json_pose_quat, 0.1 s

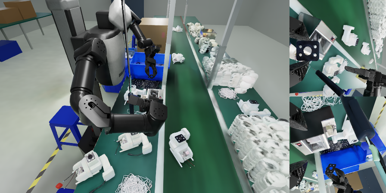R 289 -124 242, -15 89 -44, 25 46 85, 64. L 271 163 236, 17 -88 -44, -84 -36 41, 44. Camera 347 -840 819, -10 78 -62, 99 13 0
{"right": {"position": [0.289, -0.124, 0.242], "rotation": [0.129, -0.070, -0.845, -0.514], "gripper": 0.064}, "left": {"position": [0.271, 0.163, 0.236], "rotation": [0.423, 0.762, -0.374, 0.318], "gripper": 0.044}}

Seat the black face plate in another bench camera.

{"right": {"position": [0.293, -0.112, 0.248], "rotation": [0.145, -0.081, -0.830, -0.533]}, "left": {"position": [0.273, 0.150, 0.241], "rotation": [0.444, 0.753, -0.360, 0.326], "gripper": 0.038}}
